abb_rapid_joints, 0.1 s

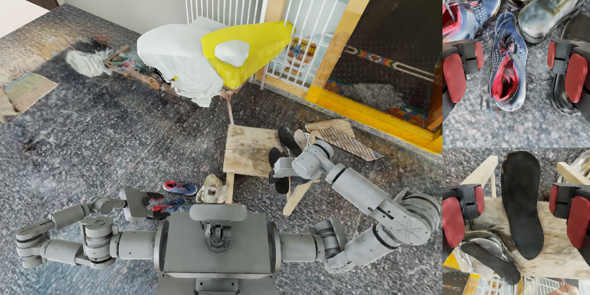R joints 74 74 129 96 148 -73 44, 322 -314 559, 22 -2 -97, 4 100 -1, 106. L joints 44 12 0 -113 -91 26 43, 320 344 123, 22 -53 -82, -92 -39 0, 106. Camera -144 1 1586, 53 -1 -85, 1 -100 2
T_ROB_R: MoveAbsJ [74.1,73.7,129.2,96.0,147.9,-73.3,43.6], vmax, fine, tool0;
T_ROB_R: g_MoveTo 106.0;
T_ROB_L: MoveAbsJ [44.3,12.0,-0.3,-113.1,-90.8,25.7,43.2], vmax, fine, tool0;
T_ROB_L: g_MoveTo 106.0;

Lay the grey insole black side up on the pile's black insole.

! wait
